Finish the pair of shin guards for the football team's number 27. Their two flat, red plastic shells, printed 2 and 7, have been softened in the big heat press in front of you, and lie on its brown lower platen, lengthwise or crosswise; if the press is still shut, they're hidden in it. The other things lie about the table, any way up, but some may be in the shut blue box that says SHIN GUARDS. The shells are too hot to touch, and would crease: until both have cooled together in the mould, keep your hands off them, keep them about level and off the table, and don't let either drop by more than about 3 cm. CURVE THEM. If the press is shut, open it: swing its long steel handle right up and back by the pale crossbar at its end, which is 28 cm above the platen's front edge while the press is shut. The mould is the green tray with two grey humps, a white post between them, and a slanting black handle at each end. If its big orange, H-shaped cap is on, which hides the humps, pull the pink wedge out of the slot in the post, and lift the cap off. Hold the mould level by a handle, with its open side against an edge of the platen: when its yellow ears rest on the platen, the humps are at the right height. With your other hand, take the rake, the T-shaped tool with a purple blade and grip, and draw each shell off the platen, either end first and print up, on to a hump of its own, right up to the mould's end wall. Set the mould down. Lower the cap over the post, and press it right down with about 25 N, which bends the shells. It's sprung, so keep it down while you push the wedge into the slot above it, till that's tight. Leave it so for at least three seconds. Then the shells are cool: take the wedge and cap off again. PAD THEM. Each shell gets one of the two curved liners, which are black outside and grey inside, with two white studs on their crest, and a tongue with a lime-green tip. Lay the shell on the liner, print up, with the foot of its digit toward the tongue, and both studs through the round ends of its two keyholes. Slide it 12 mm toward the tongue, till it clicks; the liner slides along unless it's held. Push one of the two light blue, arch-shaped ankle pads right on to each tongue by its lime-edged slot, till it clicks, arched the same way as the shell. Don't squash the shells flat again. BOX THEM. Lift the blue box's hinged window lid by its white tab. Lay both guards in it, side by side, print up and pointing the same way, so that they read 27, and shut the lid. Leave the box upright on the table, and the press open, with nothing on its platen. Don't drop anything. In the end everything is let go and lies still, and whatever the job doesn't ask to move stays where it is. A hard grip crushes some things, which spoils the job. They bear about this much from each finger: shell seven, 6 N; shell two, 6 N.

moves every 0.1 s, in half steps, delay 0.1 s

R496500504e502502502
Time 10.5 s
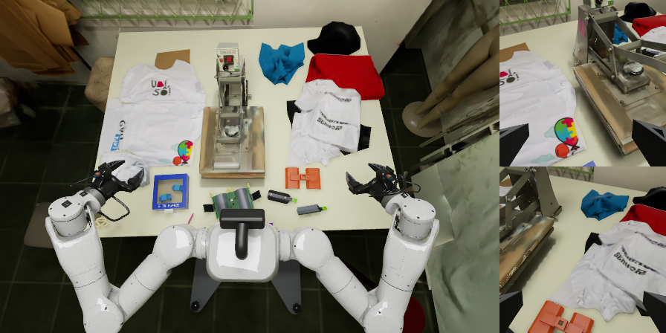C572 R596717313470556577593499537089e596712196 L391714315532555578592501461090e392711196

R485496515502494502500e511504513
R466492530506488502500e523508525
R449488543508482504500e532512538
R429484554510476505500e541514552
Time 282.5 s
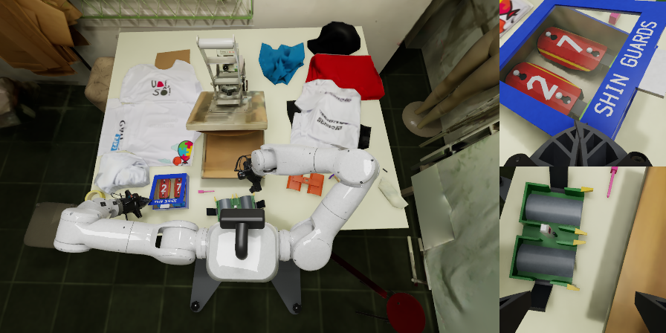C572 R496774316471595493471498596077e577671299 L373807299547582533557500418000e374684255

L501530488
L501528488
L503528488
L503530488
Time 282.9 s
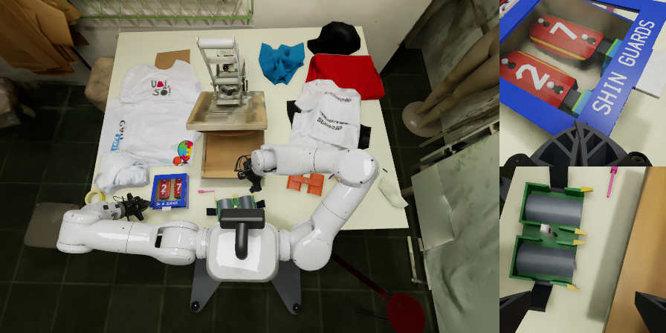C572 R496774316471595493471498596077e577671299 L373813297547582533557500418000e372689254

L503530488
L501528490
L501528490
L501528490
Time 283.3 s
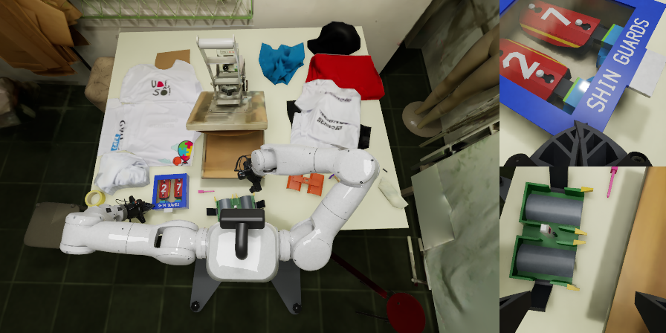C572 R496774316471595493471498596077e577671299 L373819295547582533557500418000e371693253

L502518492
L500508496
L487468487498498502540
L473428476498498502540
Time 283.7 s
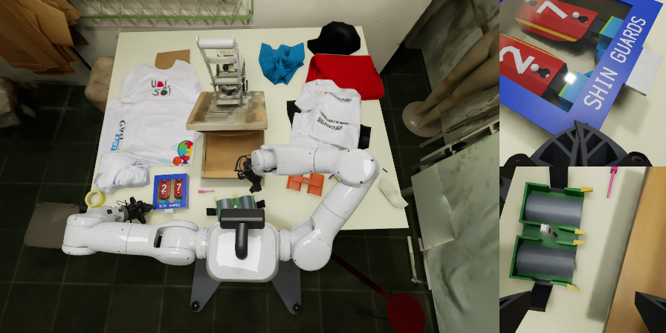C572 R496774316471595493471498596077e577671299 L373818293548581533557500418010e372691254

L459402474498502502535
L460402472498502502516e522428495
L475442483500500502505e513458489
L492478504
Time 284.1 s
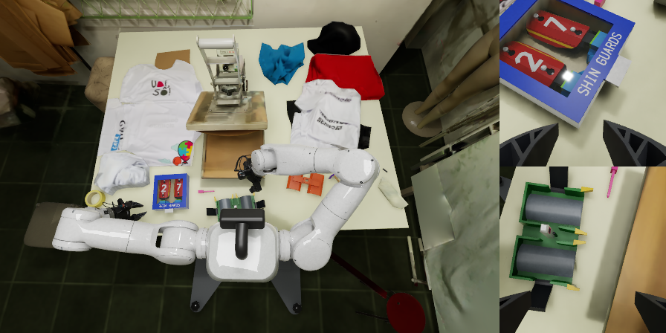C572 R496774316471595493471498596077e577671299 L366801288547582532557500418045e375681255

L504498504
hold
hold
hold
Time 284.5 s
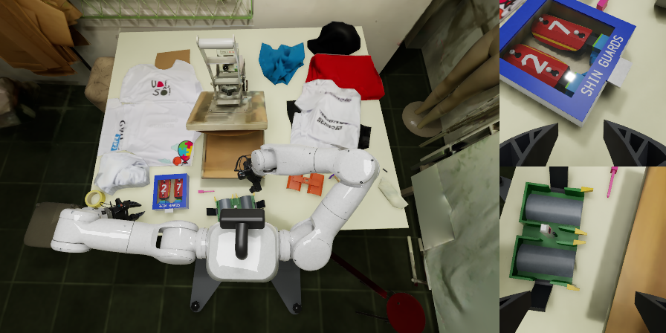C572 R496774316471595493471498596077e577671299 L366801289547582533557500418045e375680254

hold
hold
hold
hold
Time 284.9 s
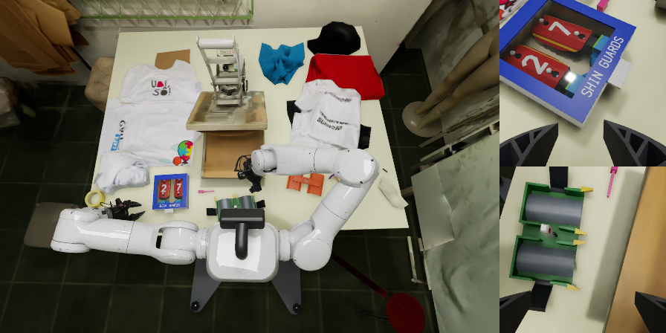C572 R496774316471595493471498596077e577671299 L366801289547582533557500418045e375680254

hold
hold
hold
hold
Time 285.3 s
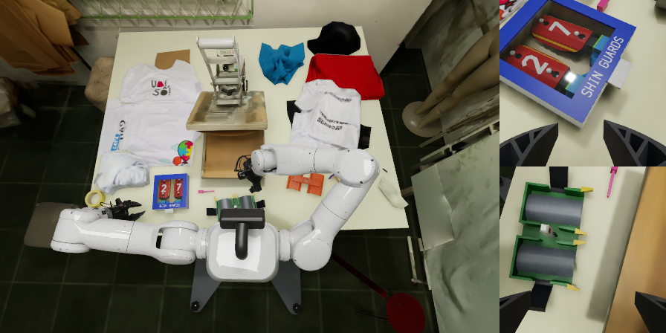C572 R496774316471595493471498596077e577671299 L366801289547582533557500418045e375680254

hold
hold
hold
hold
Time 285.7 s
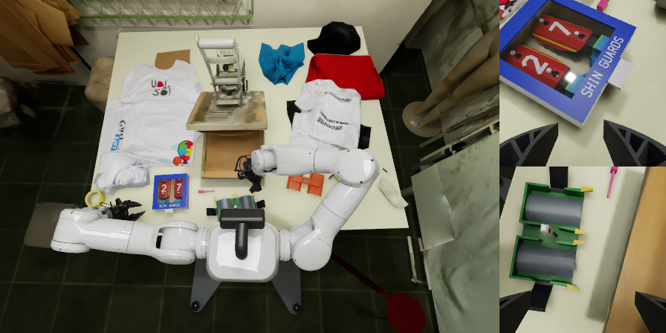C572 R496774316471595493471498596077e577671299 L366801289547582533557500418045e375680254

done
